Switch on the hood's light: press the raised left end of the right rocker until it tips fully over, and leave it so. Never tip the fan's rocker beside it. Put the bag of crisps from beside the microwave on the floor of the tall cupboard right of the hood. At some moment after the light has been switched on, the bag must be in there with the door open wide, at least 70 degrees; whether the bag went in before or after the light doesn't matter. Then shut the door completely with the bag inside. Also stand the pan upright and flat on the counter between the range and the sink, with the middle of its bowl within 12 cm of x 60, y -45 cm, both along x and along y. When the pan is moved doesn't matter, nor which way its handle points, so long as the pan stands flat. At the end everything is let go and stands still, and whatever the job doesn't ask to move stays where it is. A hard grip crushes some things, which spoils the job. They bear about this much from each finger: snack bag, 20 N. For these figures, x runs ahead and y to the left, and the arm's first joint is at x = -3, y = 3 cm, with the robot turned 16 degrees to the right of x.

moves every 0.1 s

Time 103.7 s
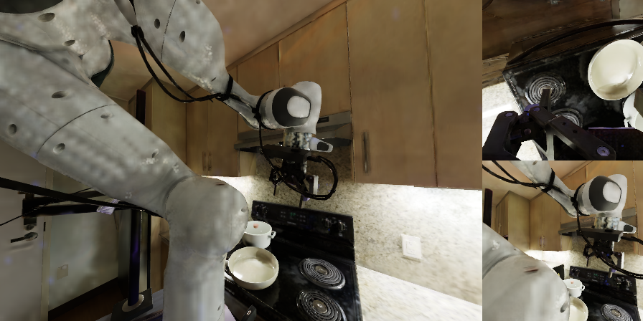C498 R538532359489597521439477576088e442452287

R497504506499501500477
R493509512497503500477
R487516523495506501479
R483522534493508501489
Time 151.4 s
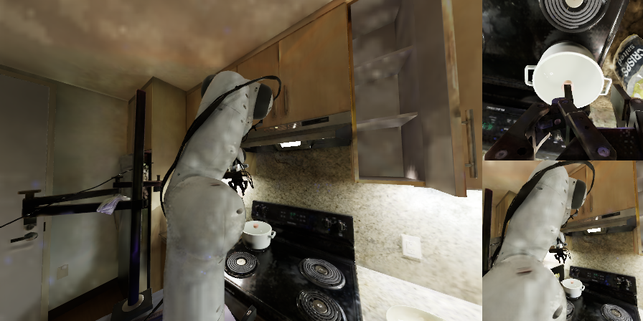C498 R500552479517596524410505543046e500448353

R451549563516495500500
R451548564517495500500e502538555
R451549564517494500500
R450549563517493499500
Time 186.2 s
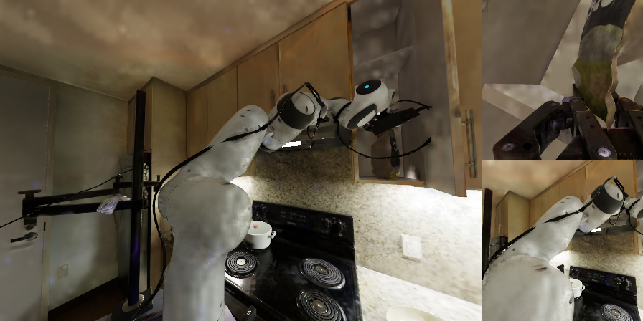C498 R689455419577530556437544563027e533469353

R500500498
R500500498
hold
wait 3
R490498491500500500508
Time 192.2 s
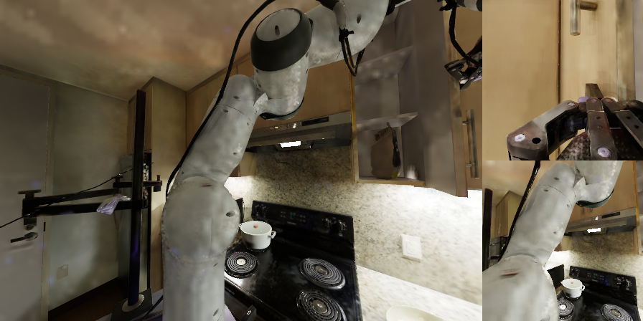C498 R665444347547543577414501551000e522450322

R442512556503503500500
R443514562503502500500
R449515567503502501500
R453514570502502501500
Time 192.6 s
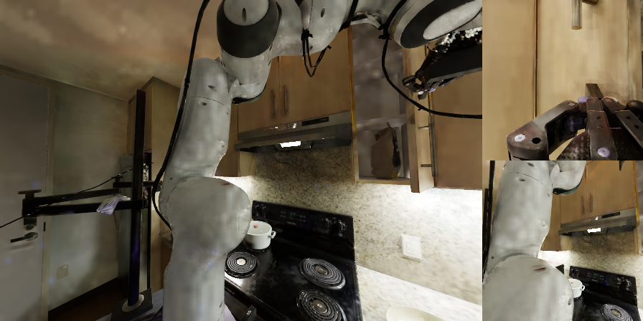C498 R655444362552541575418500557000e504441322

R461513571501503501500
R467512571500503500500
R476511569499504500500
R483511568498504500500
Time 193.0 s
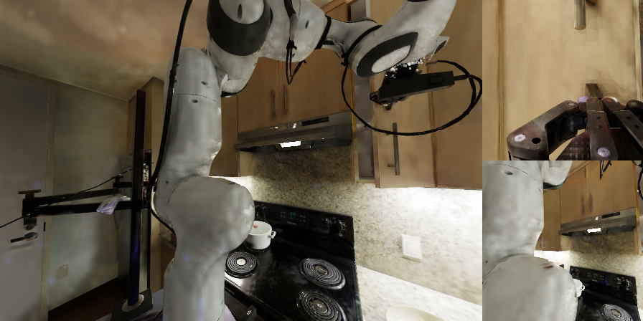C498 R649445382555539574420498561000e498439321

R490510563498504499500
R496509559497505499500
R503508552497505499500
R509507548496505499500
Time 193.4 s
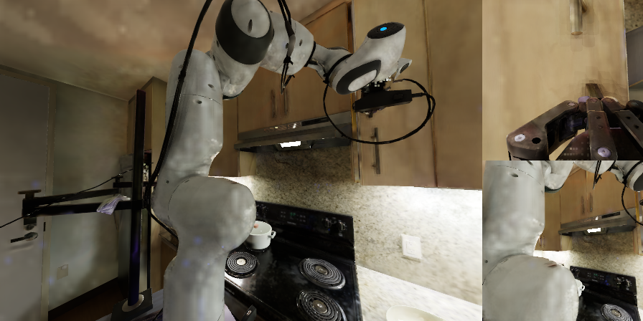C498 R649447398558539572423497564000e499440325

R513504543496504498500
R516503540496504498500
R517502537497504497500
R517501535497505497500
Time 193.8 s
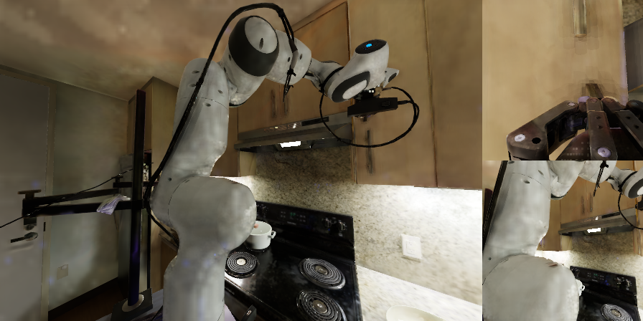C498 R653447408560540569425496566000e503442332

R513501526497504497500
R508500519497502497500
R503500512497501497500
R501499508497501497500
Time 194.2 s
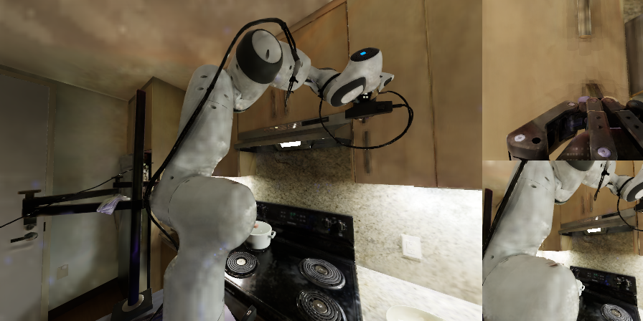C498 R655448412561540568427497568000e506444336

R499499505497501497500
R499500505497501498500
R498501506498500498500
R498501506
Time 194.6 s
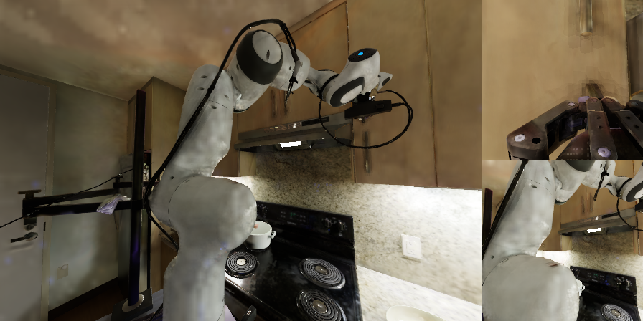C498 R655447413562540567427499568000e506444336

R499501504
R499502501
hold
hold
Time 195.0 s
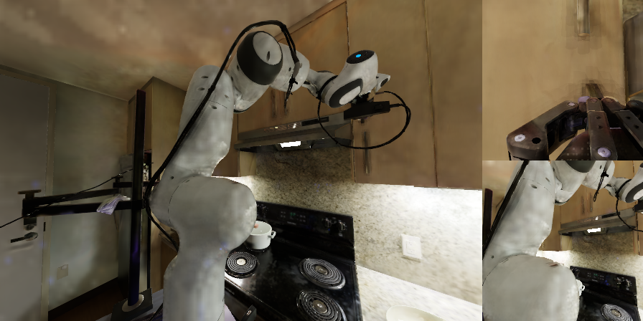C498 R655447414562540567427500568000e506444336

hold
R500501500499501500500
R501501501
R501501502
R502501503
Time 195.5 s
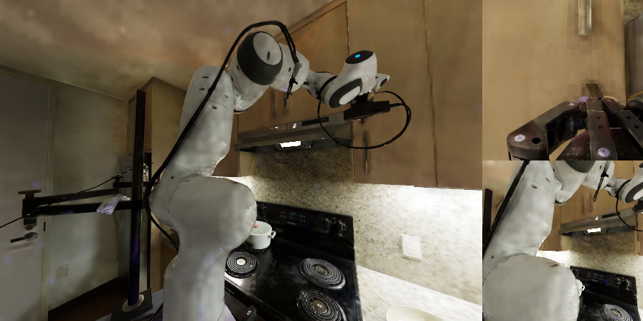C498 R655447414563541566427501568000e506444336

R502500503
R503500503
R503499503
R503498504
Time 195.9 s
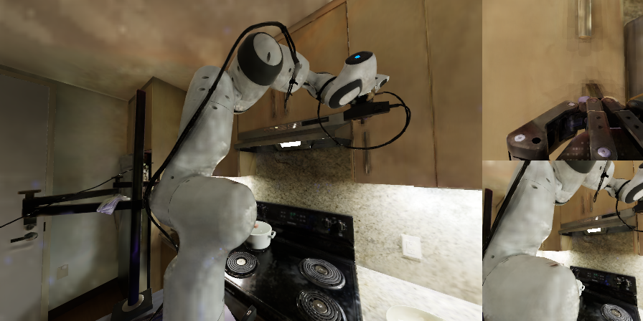C498 R656448414563541566427501568000e506444337

R503498504
R504498504
R504498504
R504498504
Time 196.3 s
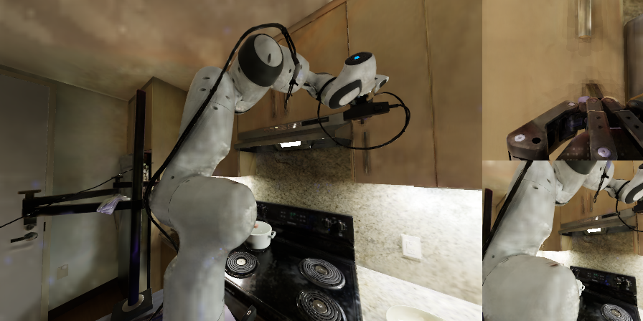C498 R656448415563541566427501569000e506444337

R504498504
R504498504
R504498503
R504498503
